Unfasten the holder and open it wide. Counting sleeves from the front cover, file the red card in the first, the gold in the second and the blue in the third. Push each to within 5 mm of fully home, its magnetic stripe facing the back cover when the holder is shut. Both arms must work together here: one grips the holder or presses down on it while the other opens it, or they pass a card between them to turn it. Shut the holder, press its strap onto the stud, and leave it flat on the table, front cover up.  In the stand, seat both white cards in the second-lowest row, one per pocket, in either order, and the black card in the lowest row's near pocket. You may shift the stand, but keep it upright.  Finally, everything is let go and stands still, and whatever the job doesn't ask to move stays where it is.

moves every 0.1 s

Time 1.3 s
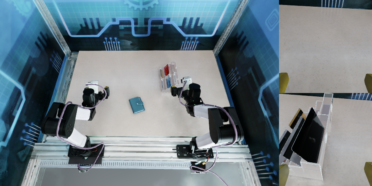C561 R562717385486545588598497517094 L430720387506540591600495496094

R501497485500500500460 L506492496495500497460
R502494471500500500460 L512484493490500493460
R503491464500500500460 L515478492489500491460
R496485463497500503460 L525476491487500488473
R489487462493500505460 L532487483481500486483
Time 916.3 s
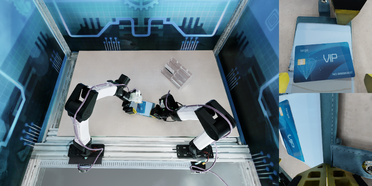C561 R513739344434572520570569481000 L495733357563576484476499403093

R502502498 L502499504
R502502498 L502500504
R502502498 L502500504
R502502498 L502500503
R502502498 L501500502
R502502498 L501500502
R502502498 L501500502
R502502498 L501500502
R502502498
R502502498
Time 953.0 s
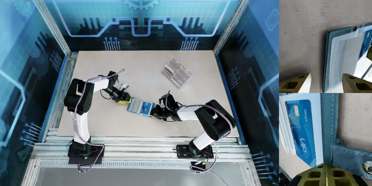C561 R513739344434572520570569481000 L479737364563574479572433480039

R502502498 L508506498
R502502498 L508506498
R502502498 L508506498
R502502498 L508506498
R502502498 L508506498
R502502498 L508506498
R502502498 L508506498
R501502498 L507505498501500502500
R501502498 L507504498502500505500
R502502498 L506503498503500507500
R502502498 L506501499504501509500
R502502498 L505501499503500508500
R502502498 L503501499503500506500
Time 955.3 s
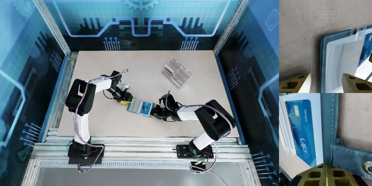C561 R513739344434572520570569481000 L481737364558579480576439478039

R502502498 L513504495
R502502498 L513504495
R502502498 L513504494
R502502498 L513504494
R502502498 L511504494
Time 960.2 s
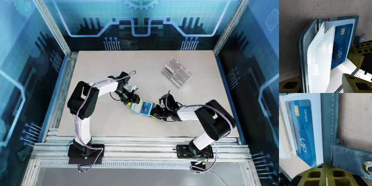C561 R513739344434573520570569481000 L494731357560575474574435482039

R502502498 L509466512507499496500
R502502498 L505468513507499496500
R502502498 L504469513507499496500
R502502498 L504469513507499496500
R502502498 L504469513507499496500
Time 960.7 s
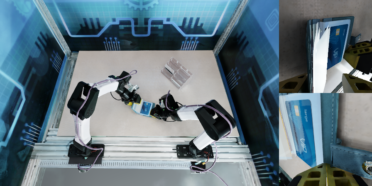C561 R513739344434573520570569481000 L495729357561575475574435482039

R502502498 L504473512507499496500
R501502498 L502483508505500497500
R501502498 L499495503
R502502498 L498503500
R502502498 L499504499
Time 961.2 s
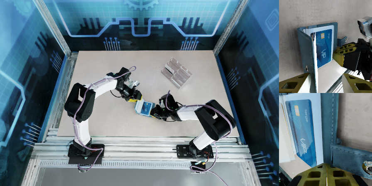C561 R513739344434573520570569481000 L496722360563574479571433479039

R502502498 L499504500
R502502498 L499504500
R502502498 L499503500
R502502498 L499503500
R502502498 L499503500
R502502498 L499503500
R502502498 L499503500
R502502498 L499503500
R501502498 L500503499
R501502498 L500503499
R502502498 L500503499
R502502498 L500503499
R502502498 L500503499
R502502498 L500502499
R502502498
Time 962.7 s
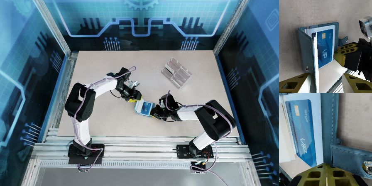C561 R513739344434573520570569481000 L496723360563575479571433478039

R502502498
R502502498
R501493499
R499483499
R499484499
R498485501
R494484505502499503500
R493484506503499504500
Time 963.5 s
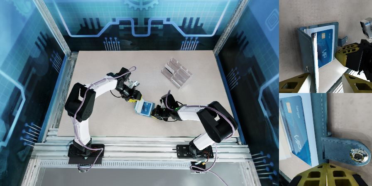C561 R515739343438576517573565477000 L496723360563574479571433478039

R492484506503499504500
R492484506504499504500
R504481502504502505500
R514477498505504505500
R522476497505505505500
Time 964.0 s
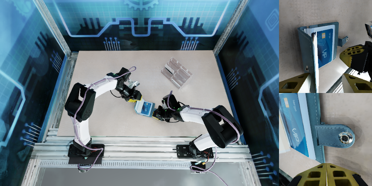C561 R519736340439577518573563475000 L496723359563574479571433479039

R527479497504506503500
R527482502503506502500
R526484505502504501500
R517485517502504501500 L508499498
R507485526503503501500 L515497496
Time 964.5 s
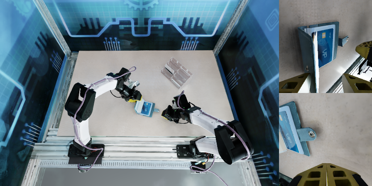C561 R532732339445581522573559465000 L496723359563574479571433479039

R496483527505500504500 L521496494
R492483525507499505500 L527494494
R492486519507499505500 L529495496
R492487516507499505500 L529496500
R491486517507499506500 L528496503503497500500
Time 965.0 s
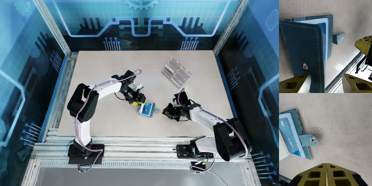C561 R533732342446582521573558464000 L502724354562574474572433480039

R491486518508499506500 L529496505504497500500
R491486517508499506500 L528498507505497499500
R492488515507499505500 L527501508505497499500
R493491512506499504500 L525502509506497499500
R495494509505499503500 L522503509506497500500
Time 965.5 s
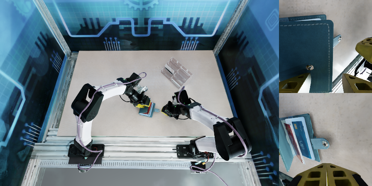C561 R531729345443578525571562467000 L509727352562574473572433481039

R497497505503500502500 L520501509506497500500
R499499502 L518501510506497500500
L516501510505497500500
R501501498 L516502509505497499500
R501502498 L516502509506497500500
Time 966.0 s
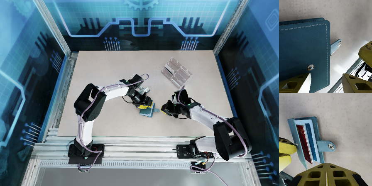C561 R530728346442577527570564469000 L512730351562574474572433481039

R501502498 L515502509506498500500
R501502498 L513501508505498500500
R501502498 L511499508505498500500
R501502498 L510497508505498500500
R501502498 L509497508505498500500
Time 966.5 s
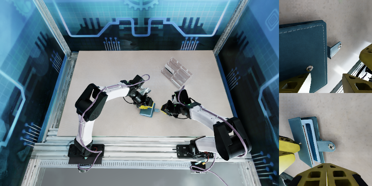C561 R530728346442577527570564469000 L513731351562574474572433481039

R501502498 L509497508505498500500
R501502498 L510497508505498500500
R501502498 L509497508505498500500
R501502498 L507497507504499499500
R501502498 L505497506503499499500
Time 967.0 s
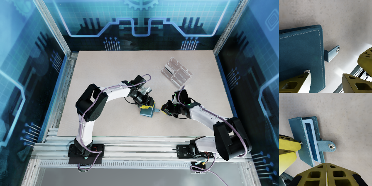C561 R530728346442577527570564469000 L515731353562575478572434480039

R501502498 L503497505
R501502498 L501498502
R501502498 L500498500
R501502498 L499499499
R501501498 L499499498
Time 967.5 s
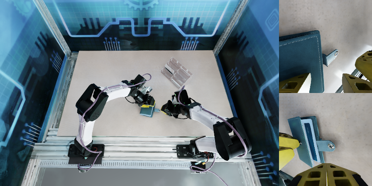C561 R530728346442577527570564468000 L516730354563575479572434479039

L499499499
L499499498
L499499498
L499499498
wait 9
R500500501500500500532 L496497497500493499461
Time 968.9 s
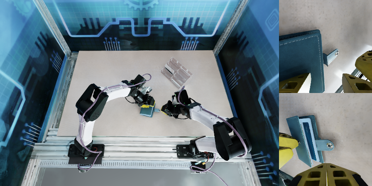C561 R530728346442577526570564468005 L515731354563575479572434480029

R500500501500500500532 L492495494500485497461
R500500501500500500522 L488495492501479496483
L490492496504475495500
L495490503507473493500
L496492506508471493500
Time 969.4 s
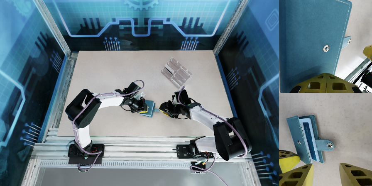C561 R530728346442577526570564468032 L508733346566574490575434501000

L495494508508470493500
L495493510509470492500
L494492511509469492500
L494491511509470492500
L496491513508476493500
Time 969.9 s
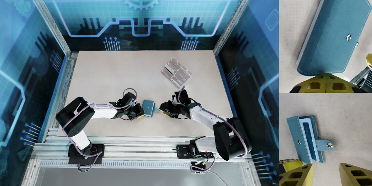C561 R530728346442577526570564468032 L504735342568572511569431522000

L499490515508483495500
L500490516507489496500
L500490514508492497500
L500491511507494497500
L500495510507495497500
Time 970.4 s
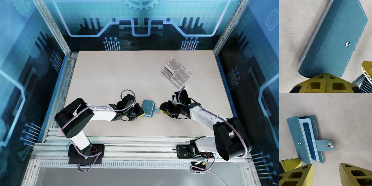C561 R530728346442577526570564468032 L504734345568571520565429527000

L501498508506497497500
L502501506505498498500
L502504505504499498500
L502506503
L501510502
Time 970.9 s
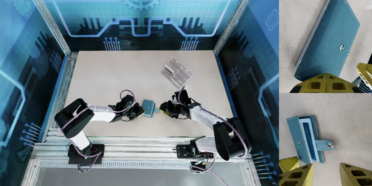C561 R530728346442577526570564468032 L504733346570567524562426525000

L500514501
L499514501
L499512500
L499509501
L499509500
